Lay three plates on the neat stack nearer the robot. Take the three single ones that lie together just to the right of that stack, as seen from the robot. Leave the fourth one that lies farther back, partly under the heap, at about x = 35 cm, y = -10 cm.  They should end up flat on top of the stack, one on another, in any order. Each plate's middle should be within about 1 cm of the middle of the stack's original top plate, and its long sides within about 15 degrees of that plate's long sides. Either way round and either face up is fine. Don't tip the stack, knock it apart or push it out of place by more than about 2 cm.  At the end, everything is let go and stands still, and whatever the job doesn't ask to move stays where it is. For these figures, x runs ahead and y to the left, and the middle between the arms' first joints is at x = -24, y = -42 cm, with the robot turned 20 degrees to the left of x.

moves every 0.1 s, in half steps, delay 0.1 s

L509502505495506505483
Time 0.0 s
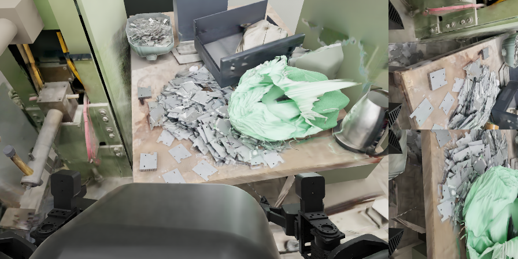C548 R552669343492560580599498512094e571656224 L437665345513555582599499484095e411657228

L516504510487512508483
L528500524484518512485
L533500534482522515493e409478653
L536512539475526522500e387450670
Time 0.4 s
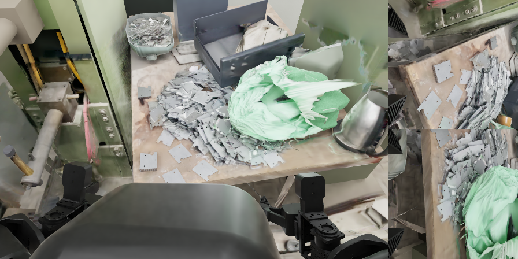C548 R552669343492560580599498512094e571656224 L442666347518564575597503474078e406657245

L547518544469530525500e392428686
L552524549467532525500e408408687
L548532550468530527500e439402675
L541532547473526524500
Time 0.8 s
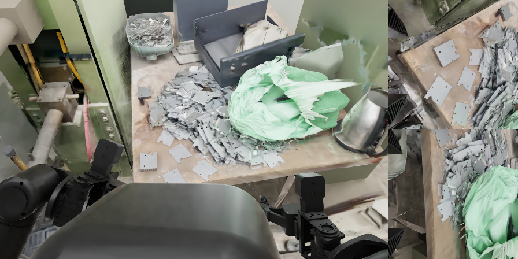C548 R552669343492560580599498512094e571656224 L453671355521580556589509454078e393646274

L550530537477526520500
L548530537477526520500e531434615
L550530535477526520500e542430609
L542530536477524520500
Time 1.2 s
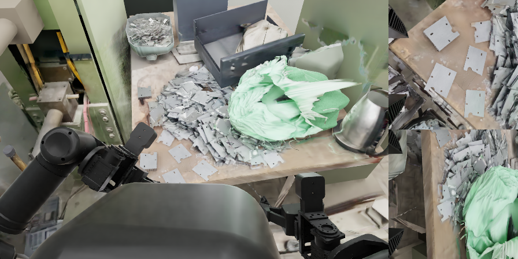C548 R552669343492560580599498512094e571656224 L462678361518591537577511437078e397632298

L545534534476524518500
L537536535479524519500
L531532532481522519500e563408574
L520520523488514516500
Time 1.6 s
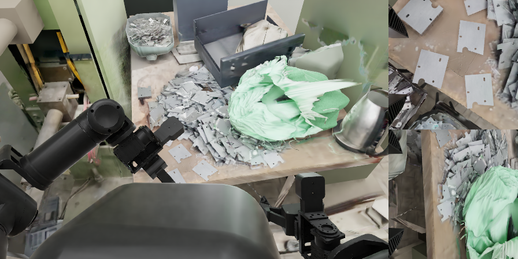C548 R552669343492560580599498512094e571656224 L472686366513598517564505423078e408618314

L511516521492512513500
L512522512487512510500
L514518512489512510500e544448526
L510514513493510509500e538448523
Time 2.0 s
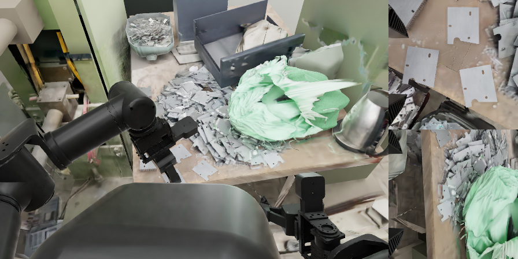C548 R552669343492560580599498512094e571656224 L476690368508599508557502418078e418609320

L500510514497508508500
L501510510495506507500
L503512508493506507500
L505510507493508507500e540460512
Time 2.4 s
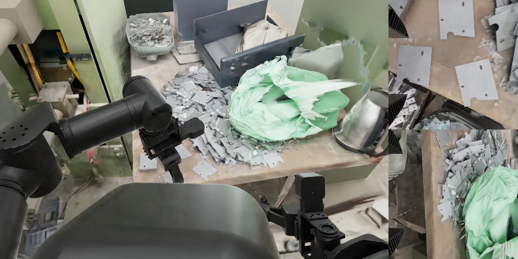C548 R552669343492560580599498512094e571656224 L477692370504600504552501415078e425602323

L503510508493508507500e542460510
L496506513497506508500
L495504509
hold
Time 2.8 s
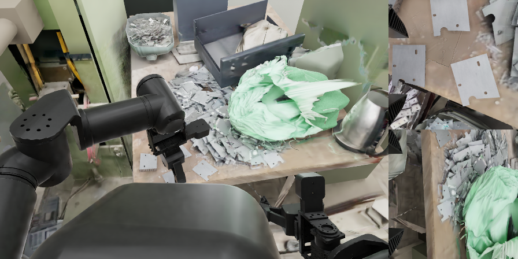C548 R552669343492560580599498512094e571656224 L478694371500600500549500413078e431598325

hold
hold
L498510502
L500522500500502500500
L499530496
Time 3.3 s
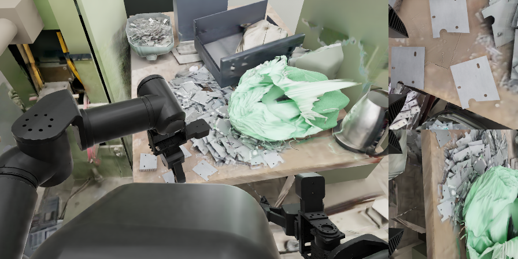C548 R552669343492560580599498512094e571656224 L477695372500600500548500413078e431598325

L499530496
L500522498
L502516498
L502508498500502500494
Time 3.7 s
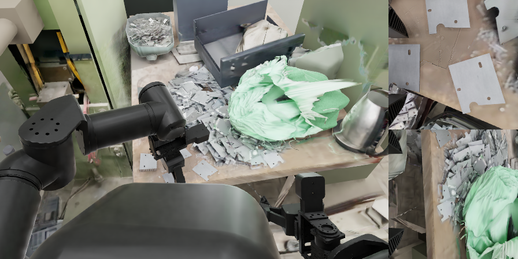C548 R552669343492560580599498512094e571656224 L477700371500600500548500412078e432600324

L500506498500502500494e502490502
L500504498500500500487e502488502
L496500501500500502490
L498500498500500500482
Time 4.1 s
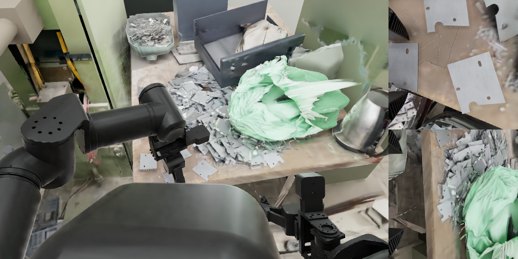C548 R552669343492560580599498512094e571656224 L478700371500600500548500412068e432599324

L498502498500500500486
L498496498500500500487
L498492498498500500487
L498478498
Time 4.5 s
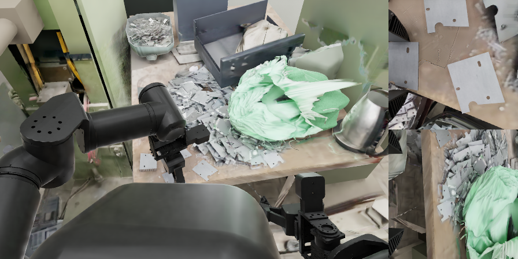C548 R552669343492560580599498512094e571656224 L478699371500600500548499412068e432598325

L500468502
L502466502
L502468502
L500480500
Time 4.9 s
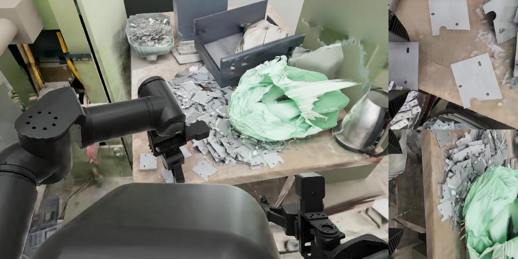C548 R552669343492560580599498512094e571656224 L477694371500600500548500412068e432596325

L502490500
L502496498
L502496500
L502496500
hold
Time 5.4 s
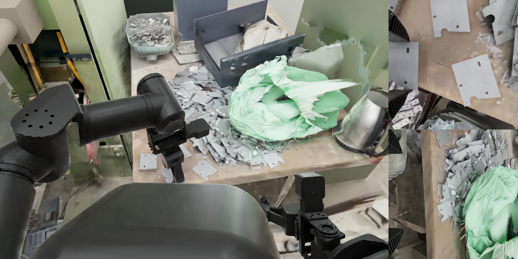C548 R552669343492560580599498512094e571656224 L477693371500600500548500412068e431594325

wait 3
L487498510500508500490
L476496518500518500490
L452496533502524502490
L439498541502528502490
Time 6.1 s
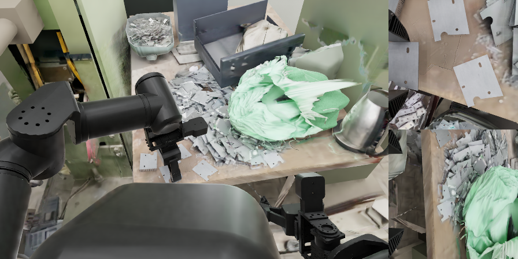C548 R552669343492560580599498512094e571656224 L474692374502600499538499407068e429592325

L446500534503520504490
L452502529501516504490
L460506528500518500490
L452506533502514502490e477508497
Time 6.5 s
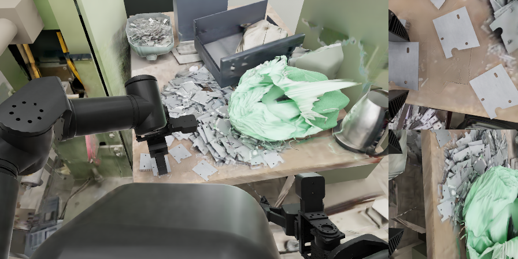C548 R552669343492560580599498512094e571656224 L465692381501600500524500403068e425589324

L459506526500510502490e481512497
L476506516498510500490
L485504510
L485508508500504500490
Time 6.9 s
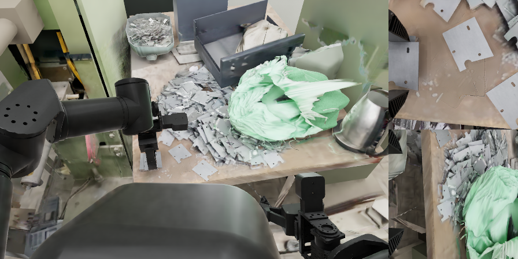C548 R552669343492560580599498512094e571656224 L459693385500600499517499401068e422590324

L487510510502506500490
L483512509500508502490
L485512506500508502490
L487512506500506502490
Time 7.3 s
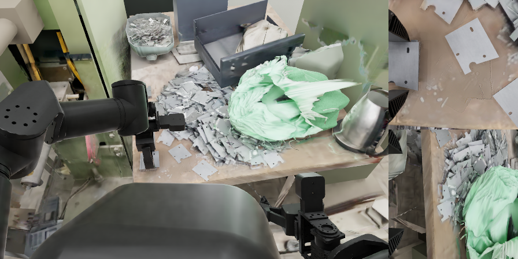C548 R552669343492560580599498512094e571656224 L457694387500600500512500401068e421591324

L487512506500506500490
L487510506e492516497
L490506503
L500504500
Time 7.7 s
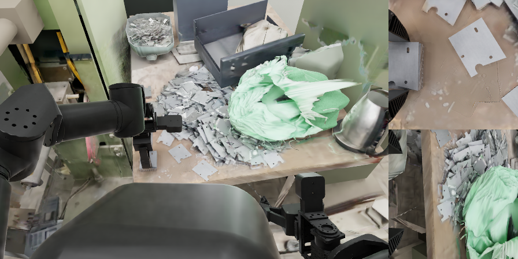C548 R552669343492560580599498512094e571656224 L455695387500600500509500400068e420592324

hold
hold
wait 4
L500502500500502500514
L500502500500502500511
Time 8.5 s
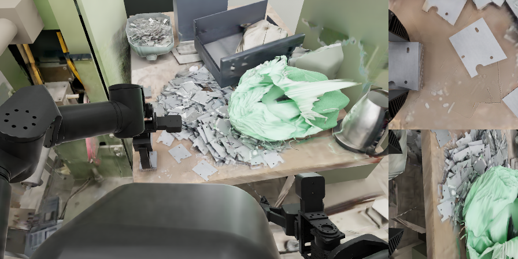C548 R552669343492560580599498512094e571656224 L455696388500600500509500400069e420593324

L498500498500500500509
L498496498
L510488497500492498500
L520480497501482496500
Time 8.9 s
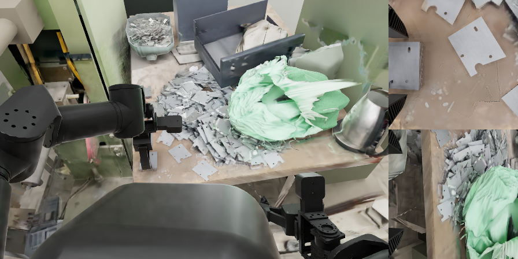C548 R552669343492560580599498512094e571656224 L456695387501600500512500401078e420593324

L548478497505474491500
L572482494506470489500
L561490489503480492500
L561494487501484492500e518526501
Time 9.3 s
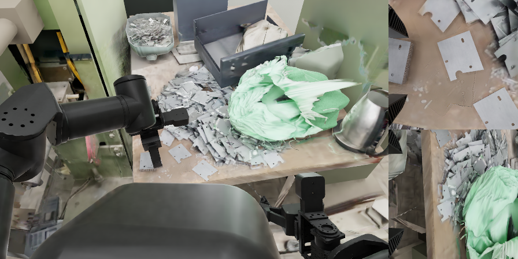C548 R552669343492560580599498512094e571656224 L466692386506600504529502404078e423594324

L565496490503478492500e524534500
L583498486503476490500
L553500490501486494500
L551500492501486494500
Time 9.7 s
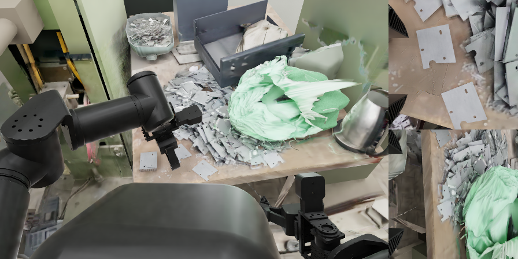C548 R552669343492560580599498512094e571656224 L478691384510599507542502409078e429599324

L560502493503478493500
L581504486503476490500
L551504491501486492500
L543504492499486494500
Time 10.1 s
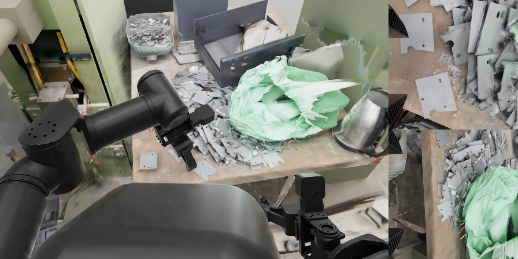C548 R552669343492560580599498512094e571656224 L489692383513599511554502416078e435604324

L544504496501482496500
L555506488501484492500
L541506492501486494500
L531506493501488494500e514498500
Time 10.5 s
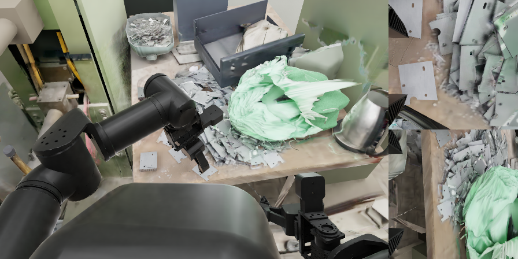C548 R552669343492560580599498512094e571656224 L497692382514598514564502423078e440607323

L527504494499490494500e508494501
L507504505502490500500
L512502502502490500500
L518504495502492498500
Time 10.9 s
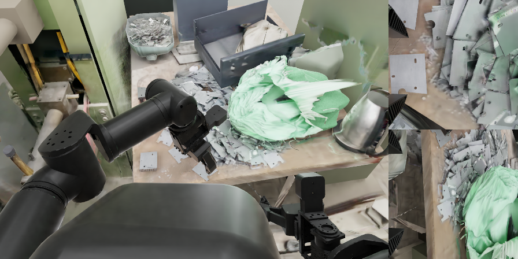C548 R552669343492560580599498512094e571656224 L501693382515598516569501428078e442608322

L516504496501494496500
L516504496499494496500e498494502
L514502498499492496500e500490502
L497500508
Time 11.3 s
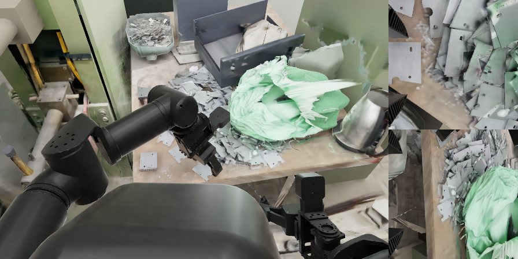C548 R552669343492560580599498512094e571656224 L505694381517597517572499431078e443609322

L499500504
L496500503
hold
hold
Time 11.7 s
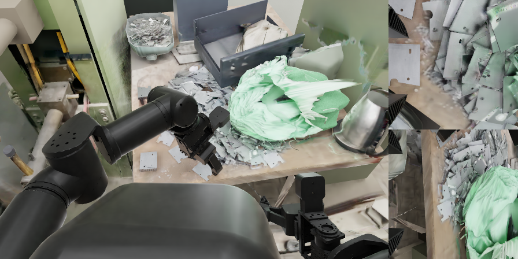C548 R552669343492560580599498512094e571656224 L505694381517597517573499432078e443609322

hold
L500510502
L500520502502500500500
L498528500
L500528498
L498520498
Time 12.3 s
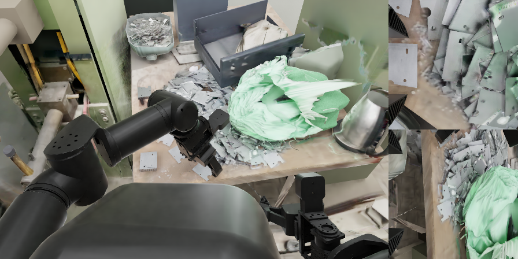C548 R552669343492560580599498512094e571656224 L505698381517597518573500432078e443610322

L500514498
L502510500500500502494
L502506500500500502494
L502504498500500500487
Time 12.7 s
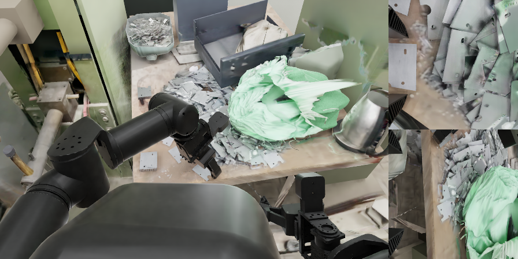C548 R552669343492560580599498512094e571656224 L505700381516597518573500432074e444610321

L498502498500500500489
L498502498500500500482
L496504501500500502485
L494498501500500502487e495488505
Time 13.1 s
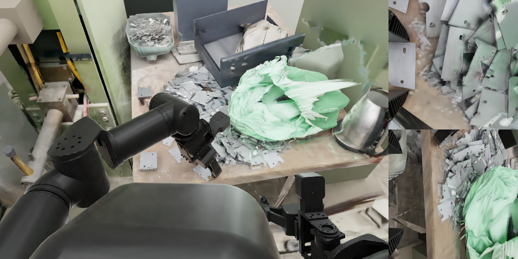C548 R552669343492560580599498512094e571656224 L506699381517597518573500431068e444610322

L494492501500500502487e493486505
L492478501500500502487
L498466500
L502462502
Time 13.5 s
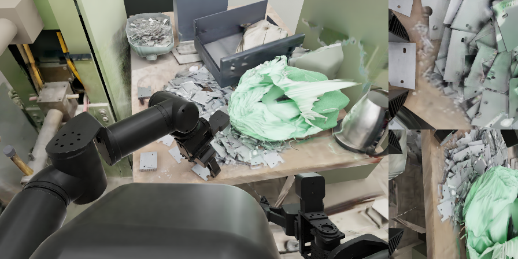C548 R552669343492560580599498512094e571656224 L504696381516597518573501432067e443608322

L503466504
L500480502
L500492502
hold
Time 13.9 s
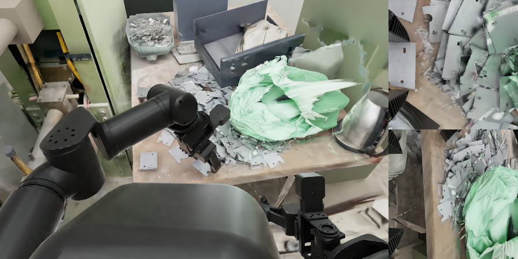C548 R552669343492560580599498512094e571656224 L505692381516597518573501432067e442606323

hold
L486498502500510500490
L472496504500518500490
L443494510502526502490
L431496510502532502490
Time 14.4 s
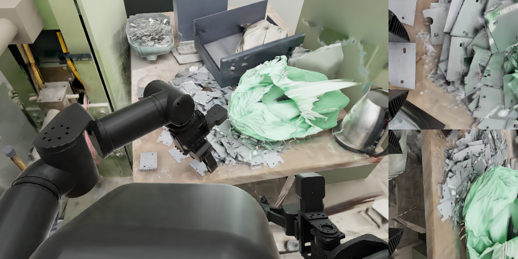C548 R552669343492560580599498512094e571656224 L500691382519597515564499423067e437604324

L445496510502524502490
L449498508502520502490
L440498507500524500490
L423498511500524502490
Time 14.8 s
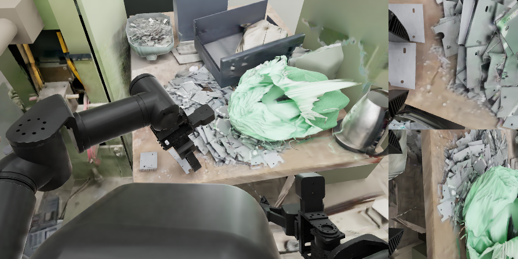C548 R552669343492560580599498512094e571656224 L488691383522597512550499413067e426599324

L425498511502524502490
L427502511502526502490
L425504511500526502490
L432504508500524502490
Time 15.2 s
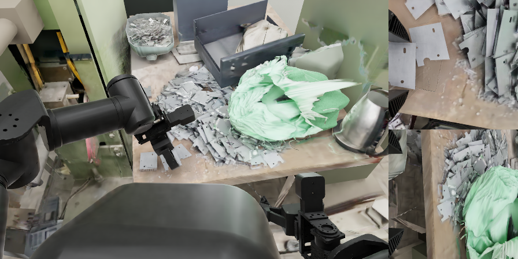C548 R552669343492560580599498512094e571656224 L474691385524597508533500406067e415595322

L441506509500520502490
L452508505500516502490e470506490
L460506506500512500490e475508492
L472506502500510498490
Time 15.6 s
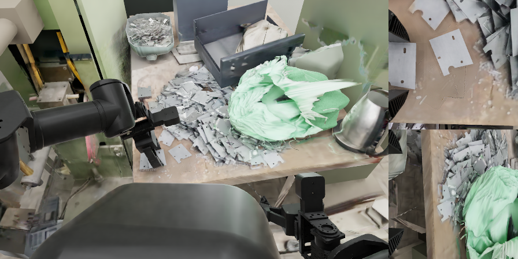C548 R552669343492560580599498512094e571656224 L464692387524597505521500402067e410594321

L478506503500510500490
L478508503500510502490
L482508505500508502490
L482508505500506500490
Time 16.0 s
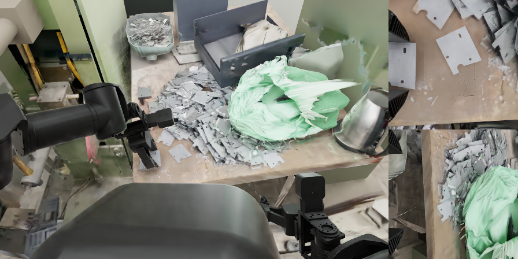C548 R552669343492560580599498512094e571656224 L460693387524597504514500401067e407595320

L484506504500508500490
L482508501500508500490
L486508500
L490506501
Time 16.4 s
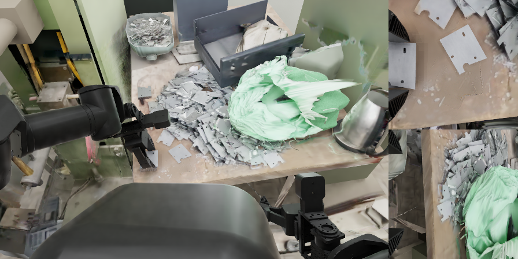C548 R552669343492560580599498512094e571656224 L458694388525597503509501400067e407595319

L496504501
hold
hold
hold
L500502500500502502514
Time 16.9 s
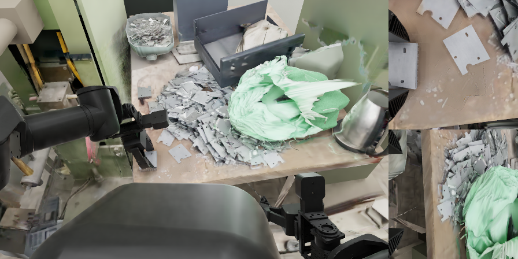C548 R552669343492560580599498512094e571656224 L457694388525597503509500400067e406596319

L500502500500502500511
L502498500500500500509
L498496500
L507486503500492500500
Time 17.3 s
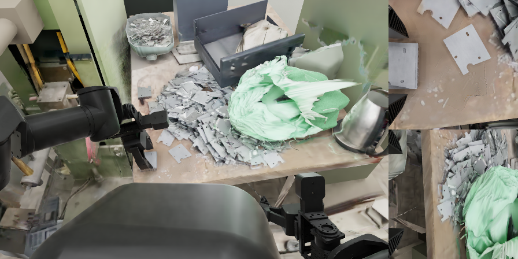C548 R552669343492560580599498512094e571656224 L457695388524597503509500400077e407596320

L513478506500482500500
L539476517500474500500
L560480522500470500500
L571488528500470498500
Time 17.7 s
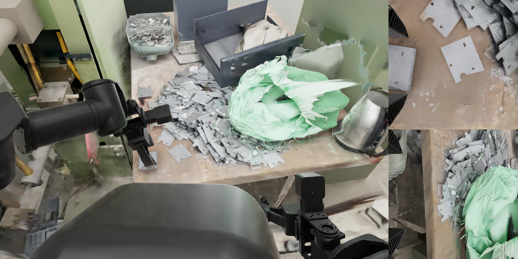C548 R552669343492560580599498512094e571656224 L463691390523597507527500404077e412595321

L567498529500470498500
L554502522500478500500
L545504516500482500500
L537506517500482500500
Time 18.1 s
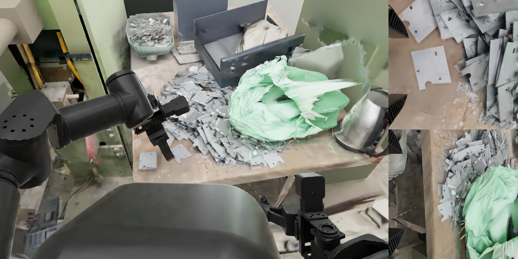C548 R552669343492560580599498512094e571656224 L474691395521597511543501410077e425598324

L537508515500484498500
L530506512500486500500
L520504509500488500500
L519504507500490498500
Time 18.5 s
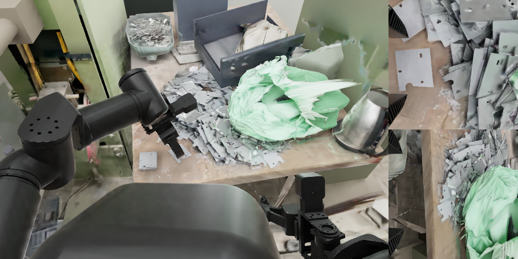C548 R552669343492560580599498512094e571656224 L480692398520597513551501414077e433600324

L515506506500490500500
L515506504500490500500
L517504504500492498500
L513504504498492500500
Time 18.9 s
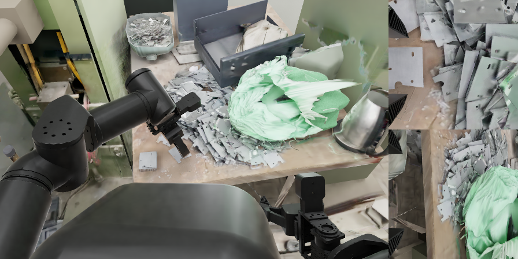C548 R552669343492560580599498512094e571656224 L482693399519597514557501418077e439602324

L513504504498492500500e528514496
L508502503e512514496
L506504497
L504500497
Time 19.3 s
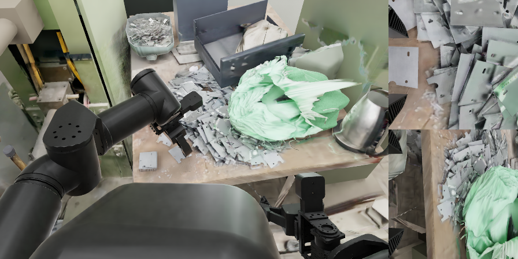C548 R552669343492560580599498512094e571656224 L484694399519597514560500420077e442604323

hold
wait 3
L500510500
L500522502502500498500
L500528500
